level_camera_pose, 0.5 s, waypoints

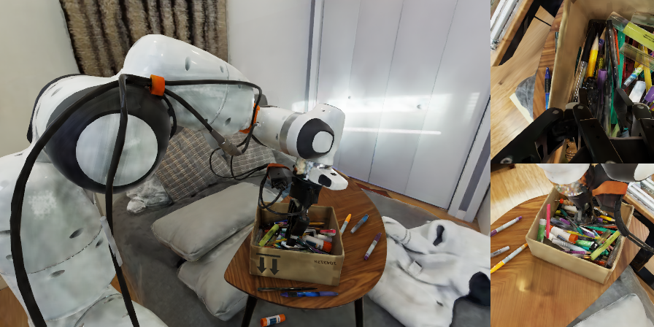R 103 485 512, -28 93 -25, 1 26 97, 27. Camera 586, -1 45 89, 100 3 0
R526621378472593475501526597027

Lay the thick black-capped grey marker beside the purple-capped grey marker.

R526627375474593474506528596027
